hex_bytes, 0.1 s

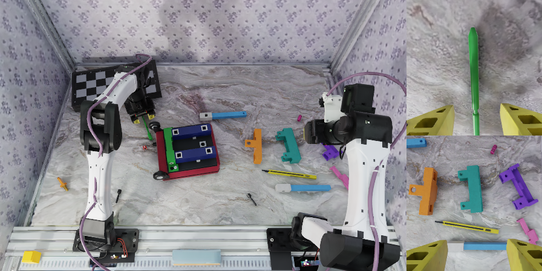R 332 696 413, -1 88 47, 100 0 2, 50. L -235 936 624, 1 100 -3, 92 0 38, 36. Camera 953, 0 86 50, 100 0 0

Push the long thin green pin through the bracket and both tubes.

80080080080080080075E8008008008008008009E0
